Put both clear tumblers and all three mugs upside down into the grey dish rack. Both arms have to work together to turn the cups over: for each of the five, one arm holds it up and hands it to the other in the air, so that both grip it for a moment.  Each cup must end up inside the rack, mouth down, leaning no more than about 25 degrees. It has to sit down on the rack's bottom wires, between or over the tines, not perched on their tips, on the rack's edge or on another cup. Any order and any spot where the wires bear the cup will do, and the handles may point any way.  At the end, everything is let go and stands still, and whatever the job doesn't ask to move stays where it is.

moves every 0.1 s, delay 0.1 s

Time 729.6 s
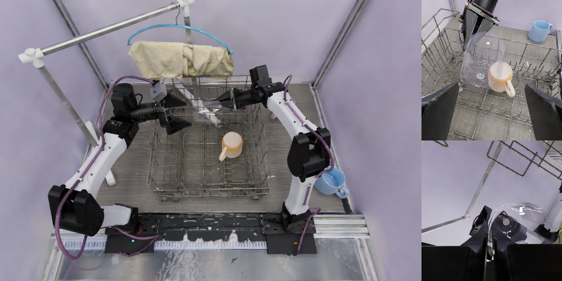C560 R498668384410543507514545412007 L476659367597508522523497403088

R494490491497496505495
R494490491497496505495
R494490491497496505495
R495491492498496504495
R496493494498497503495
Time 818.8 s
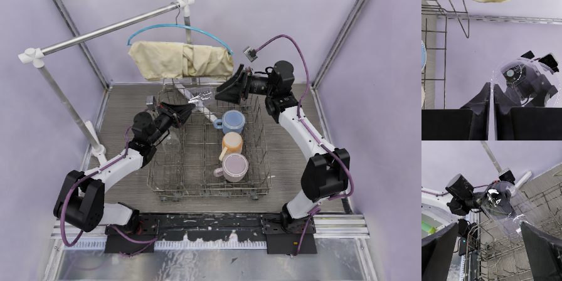C560 R504645375401493513507554584086 L481665379561490578489401496006

R512488507497500509500 L509452488514501484495
R510495510496501507500 L507454489513501485495
R509500512495501506500 L506458488512501486495
R509504515494502506500 L508461488511501487495
R508507517493502506500 L508463488510501488495
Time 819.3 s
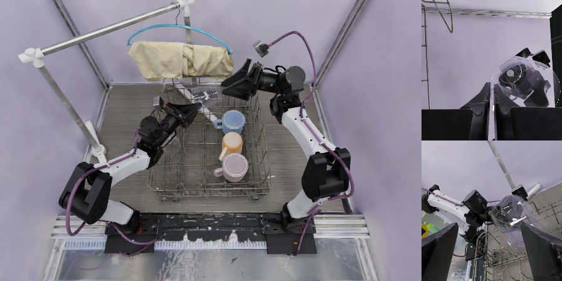C560 R508637372402483510500552585086 L487662378561479576479403491006

R507509519492502505500 L507463488510501488495
R507510520491503505500 L506463488510501488495
R508510521491503505500 L506463488510502488495
R506511520491503504500 L504464489509501489495
R504512521492503504500 L501464489509501490495
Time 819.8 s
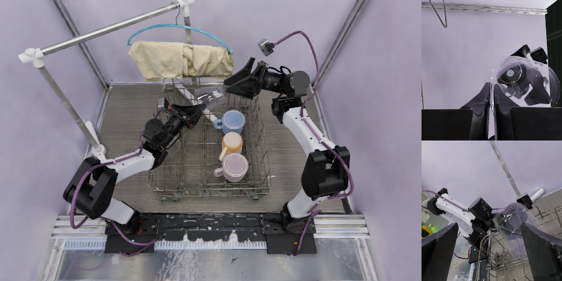C560 R510635372403479509497553585086 L491662377562475575475404489006

R502514521492503503500 L499463490509500491495
R502515521492503502500 L498463490509500491495
R502516522492504502500 L498465491508500492495
R502516522492504502500 L498465491508500492495
R501514520493504502500 L498468491507500492495
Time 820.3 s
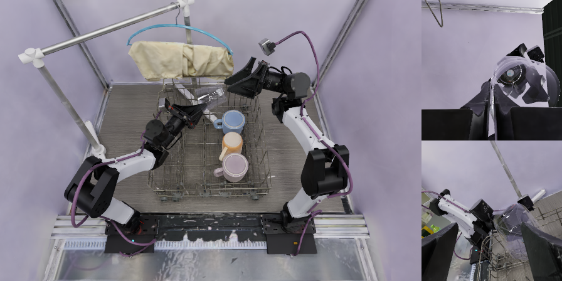C560 R510635373403478509496554584086 L491661376561473574473405488006

R501508515495503502500 L498471492507500494495
R501500507498503502500 L497474494506500495495
R501495502 L497479496505500497495
R501494500 L498485498503500498495
R500496499 L499493500
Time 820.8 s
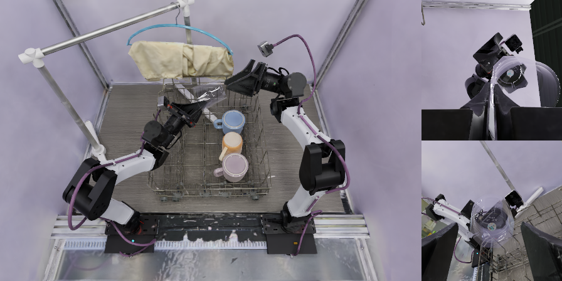C560 R511639377403478514498560580086 L491654374559465572467407482006

R500496498 L500501502
R500497497 L501505502
R500497497 L501505502
R500497497 L501505502
R500497497 L501506502
R500497497 L501505502
R500497497 L501505502
R500498498 L501504502
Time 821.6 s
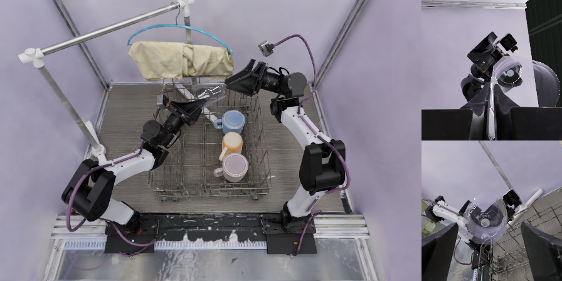C560 R511639377404477514498560580086 L490652374559464572466408481006

L501503502
L500502501
hold
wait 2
R490504497500500501500
R480508493500500502500
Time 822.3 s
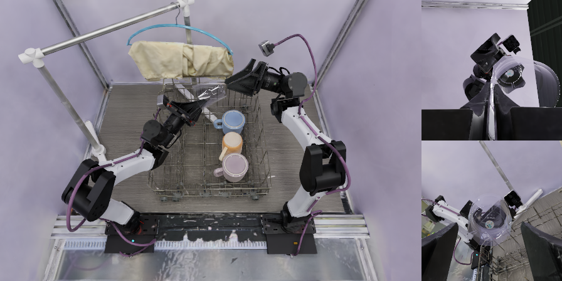C560 R511638377404477514498559581086 L491653374559465572467407482006

R481508494
R477509493
R480507496
R481507497
R482508497
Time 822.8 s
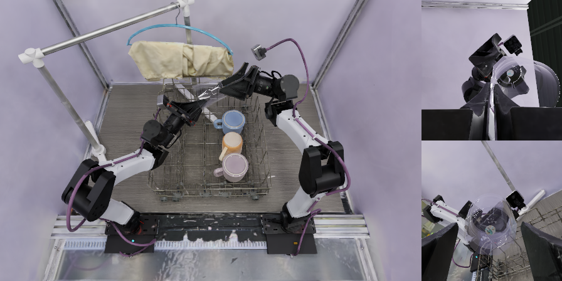C560 R504640375404476513497558581086 L491653374559465572467407482006

R486507498
R489507499
R489506499
R489506497
R488505496
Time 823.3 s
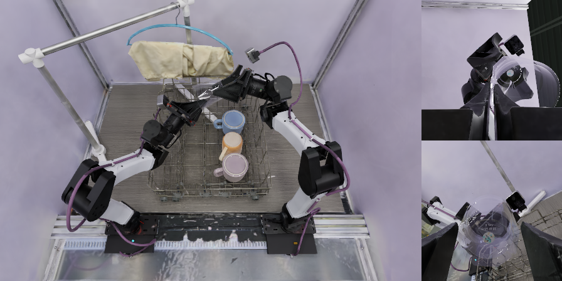C560 R500642374404476514497558581086 L491653374559465572467407482006

R489506496
R492505497
R495504498
R497503498
R497503498
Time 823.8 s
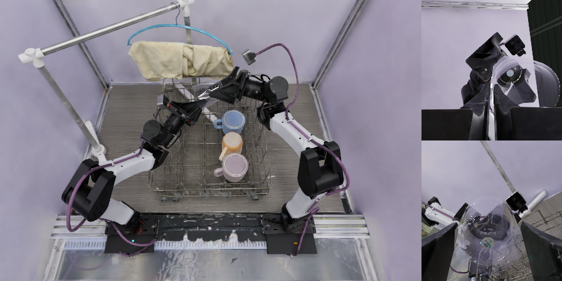C560 R497643374404476515498558581086 L491653374559465572467407482006

R497503498
R497503498
R497502497500500501469
R498501498500500501469
R499499498501500501478
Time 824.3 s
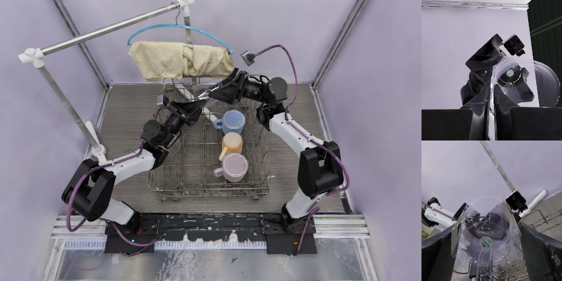C560 R497644373404476515498559580075 L491653374559465573467407482006

R499499499501500500484
R499499499501500500484
R499499499501500500484
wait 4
L500500500500500500531
L500500500500500500531
L500501500500500500526
R503500502 L501503501
